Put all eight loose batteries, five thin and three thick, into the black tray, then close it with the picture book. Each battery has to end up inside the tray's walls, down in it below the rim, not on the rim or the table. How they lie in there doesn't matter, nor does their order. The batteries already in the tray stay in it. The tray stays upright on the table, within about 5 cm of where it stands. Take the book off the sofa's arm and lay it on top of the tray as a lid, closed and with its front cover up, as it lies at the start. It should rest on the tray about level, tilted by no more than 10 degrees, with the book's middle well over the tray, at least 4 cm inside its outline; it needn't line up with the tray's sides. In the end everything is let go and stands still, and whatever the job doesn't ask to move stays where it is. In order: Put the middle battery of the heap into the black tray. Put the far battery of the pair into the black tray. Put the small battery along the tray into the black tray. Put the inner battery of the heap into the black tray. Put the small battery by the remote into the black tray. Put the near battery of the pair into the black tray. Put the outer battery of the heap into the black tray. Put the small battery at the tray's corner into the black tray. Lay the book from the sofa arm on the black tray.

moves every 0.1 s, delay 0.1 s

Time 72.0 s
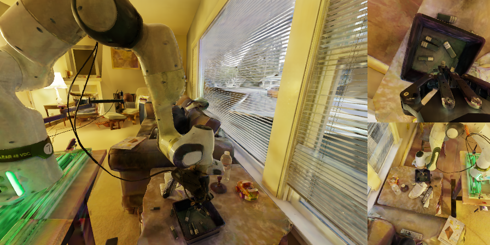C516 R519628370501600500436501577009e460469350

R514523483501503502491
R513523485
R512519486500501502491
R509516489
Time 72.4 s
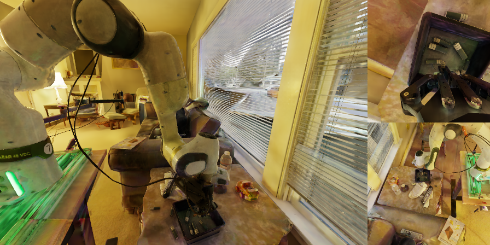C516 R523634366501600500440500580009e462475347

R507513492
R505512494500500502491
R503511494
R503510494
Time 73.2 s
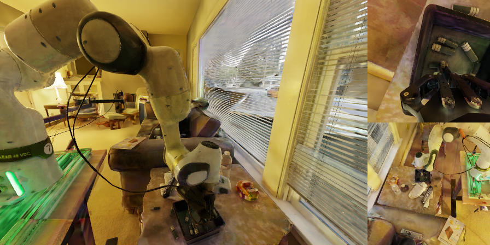C516 R524641365501600501442500582009e463482346

R502500493
R502499493
R502499494
R501499496
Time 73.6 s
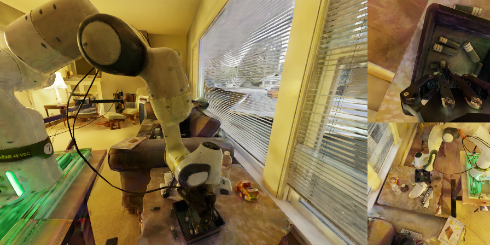C516 R525641364500600501442500581009e463482346

R500500498
hold
hold
hold
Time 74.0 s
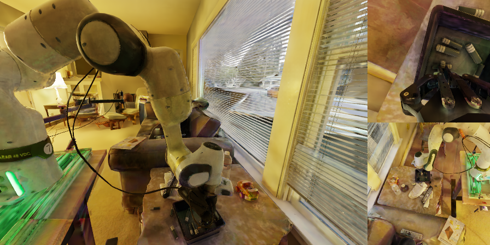C516 R525641363499600500441499581009e463482346

hold
R499500501500501500514
R499500501500501500512
R499500501500500500511
hold
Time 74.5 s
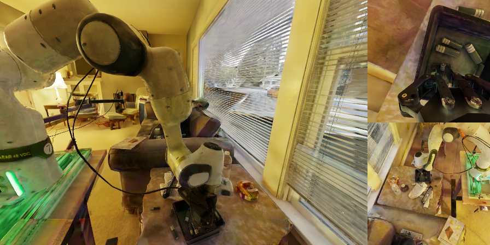C516 R525641363499600500441499581020e463483346

hold
hold
hold
hold
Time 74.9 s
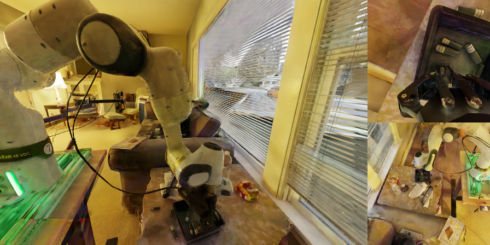C516 R525641363499600500441499581021e463482346

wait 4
R500487500500501500500
R499475500500502500500
R485461505500508500500
R470449509500513500500
R455454512499515500514
R447463514499514500514
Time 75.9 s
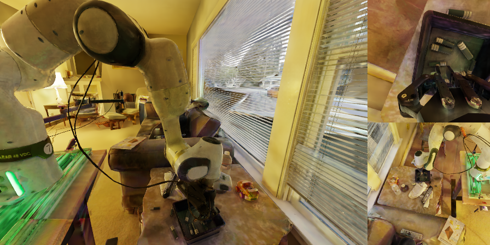C516 R522635366499600501446499584022e462476347

R445474513499512499511
R445482511499512499500
R447487509499512498500
R450488509499512498500
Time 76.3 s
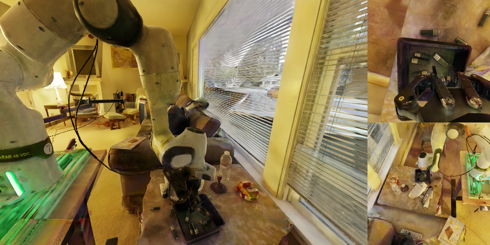C516 R507630372498600501455498589035e459467353

R452487509499512498500
R453487510499512498500
R454486511499511498500
R454487511499511498500
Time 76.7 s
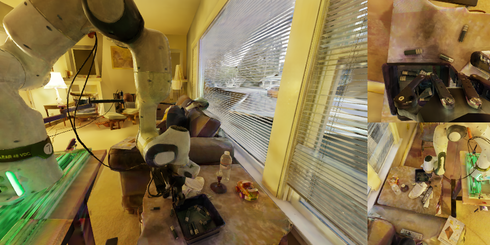C516 R493630376497600501464499593035e457463361

R454488511499511498500
R455489511500512497500
R461497509500512497500
R469503506499512497500
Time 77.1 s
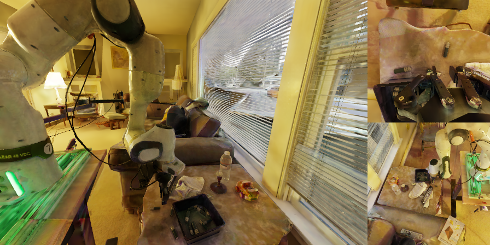C516 R478630381497600501473499596035e454462369

R477508503499511498500
R484511502500510498500
R489511501500508497500
R494512499500507497500
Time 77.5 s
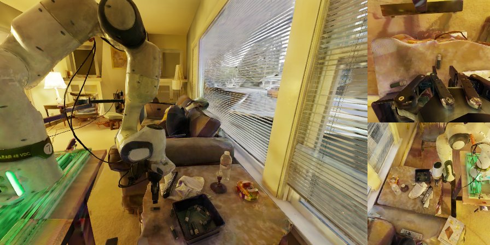C516 R470632384497600500481500598035e453464375

R498511499500505497500
R501510498500504497500
R504510499500504497500
R506510499500504497500
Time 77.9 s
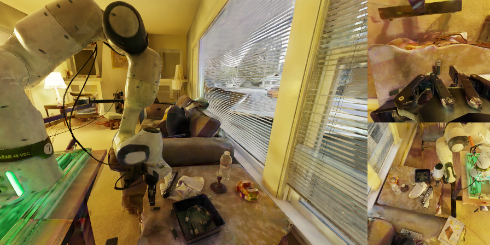C516 R467636384497600500485500599035e453467377

R507511500500504497500
R507509500500503497500
R507507500500503498500
R507504500500502498500
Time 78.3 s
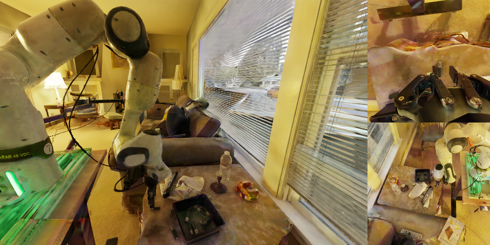C516 R467638384497600500486500599035e454469377

R507502500500502497500
R506502500500502498500
R506501500500502498500
R505501500
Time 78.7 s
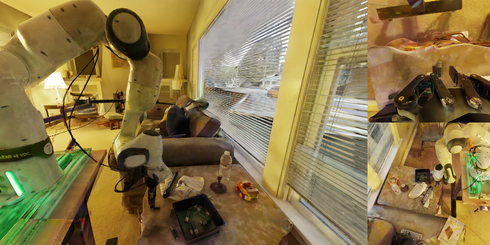C516 R467639384498600500487500599035e454470377

R504501500
R502501500
hold
hold
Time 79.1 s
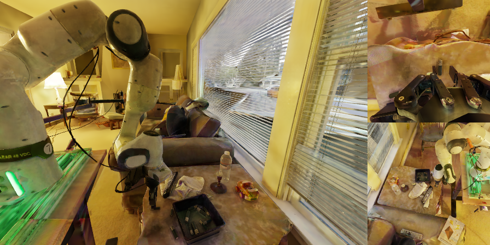C516 R469639384499600500488500599035e454470378

hold
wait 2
R500505499500500500494
R500509499500499500494
R500513498
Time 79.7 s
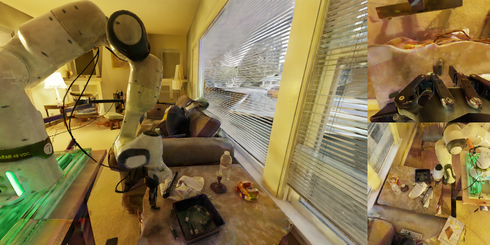C516 R469639384499600500488500599031e454471378

R500512499
R500512499
R500511500
R501511500
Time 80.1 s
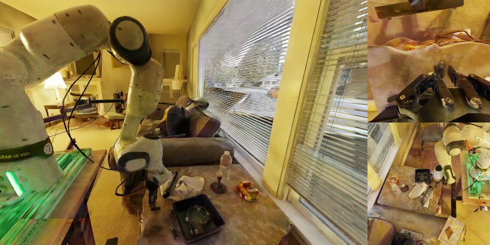C516 R468642383499600500488500599028e455474378

R501511500
R501509500
R501506500
R500503500
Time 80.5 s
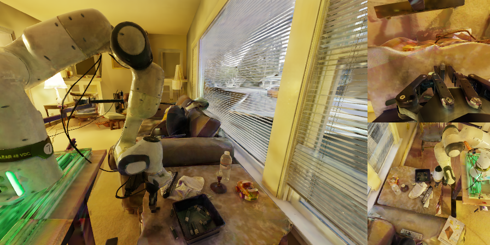C516 R468645383499600500488500599028e456477379

hold
hold
hold
R500500500500499499472
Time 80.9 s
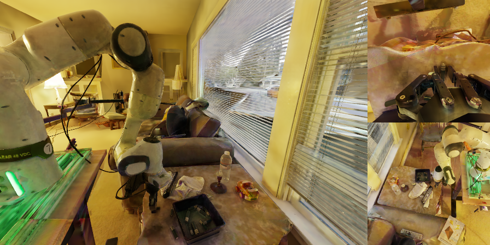C516 R469646383499600500488500599028e456477379

R500500500500499499472
R500500500500499500475
R499500500500499500485
R499500500500499500491
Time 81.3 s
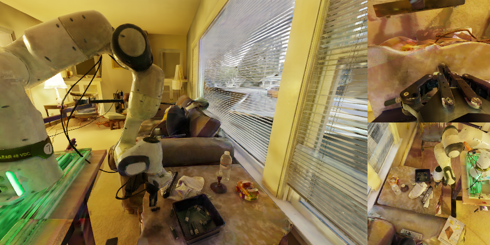C516 R469646383500600500488500599010e456478379

R499500500500499500491
R499500500500499500491
hold
hold
hold
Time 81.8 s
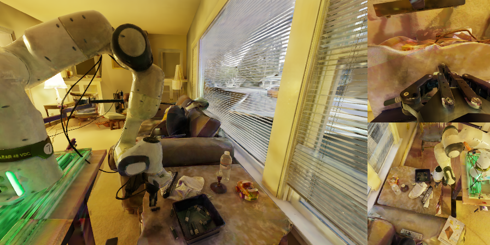C516 R469646383500600500487500599010e456477379

hold
R500486499
R500472499500501500491
R510452497500503500491
R520434495500505501491
R532439491500506501491
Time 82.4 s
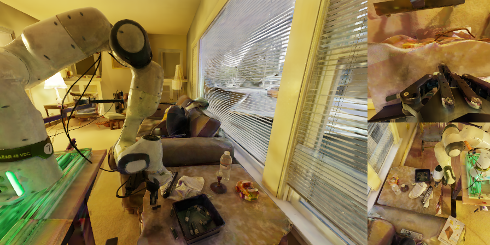C516 R471642384502600500487500599009e455474378

R537450487500506503491
R539464486500506503491
R527477489500504504491
R530487492500503503491
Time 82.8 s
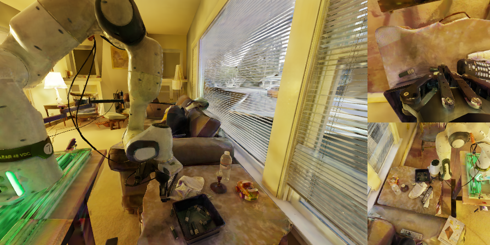C516 R483629380503600500493501600009e453462372

R534492494501502503491
R541495494501502503491
R535495495501502503491
R538498493501502503491
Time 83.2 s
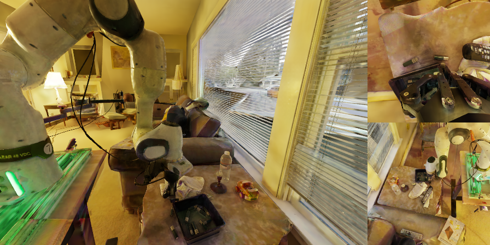C516 R493627378502600499496501600010e454461367

R540502493501502503491
R545505492501502503491
R537505494501502503491
R533515494501502502491
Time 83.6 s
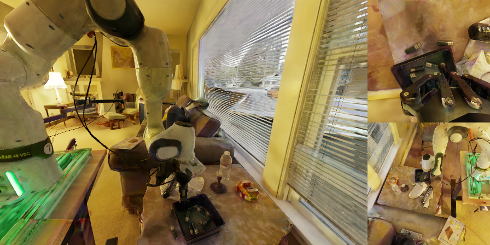C516 R504626375502600500499500600010e456462363

R527522495501503502491
R523526497500503503491
R521526497500503503491
R519522498501503503491
